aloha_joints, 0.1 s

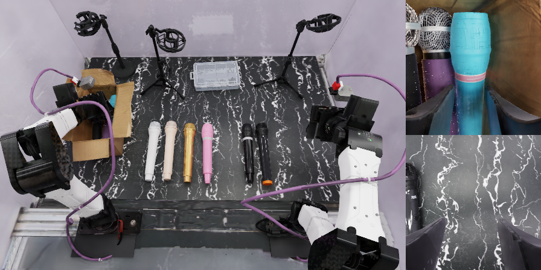R joints -20 55 49 -39 -12 -9, 262 -368 176, 73 -6 -68, -9 -100 -1, 61. L joints 19 94 54 -8 28 -3, 393 357 74, 71 -24 -66, 3 -93 38, 38. Camera -131 -17 834, 49 2 -87, 1 -100 -2
[0.331, 1.639, 0.940, -0.143, 0.481, -0.045, 0.44, -0.347, 0.954, 0.862, -0.674, -0.202, -0.163, 0.71]

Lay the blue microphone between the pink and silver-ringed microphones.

[0.324, 1.643, 0.914, -0.114, 0.468, -0.053, 0.43, -0.347, 0.954, 0.862, -0.674, -0.202, -0.163, 0.71]
